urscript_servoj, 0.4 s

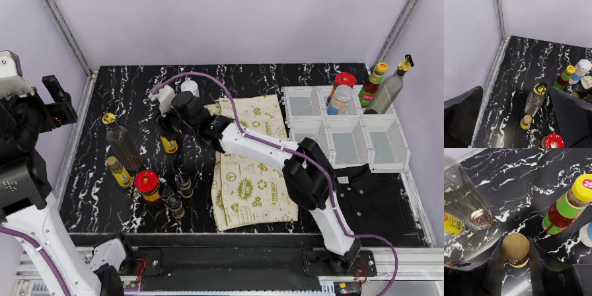R joints 54 124 105 -6 -3 -1, 362 205 178, 49 77 -41, 84 -54 -1, 29. L joints 25 57 100 -55 13 3, 230 380 462, 96 21 -20, 22 -98 1, 86. Camera -177 6 953, 51 2 -86, 0 -100 -2
servoj([0.9370, 2.1587, 1.8277, -0.0997, -0.0586, -0.0141]) # right
rq_move(169) # right
servoj([0.4368, 0.9885, 1.7470, -0.9677, 0.2315, 0.0478]) # left
rq_move(0) # left

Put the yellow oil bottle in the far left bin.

servoj([0.9114, 2.0492, 1.7570, -0.0809, -0.0802, -0.0316]) # right
rq_move(255) # right
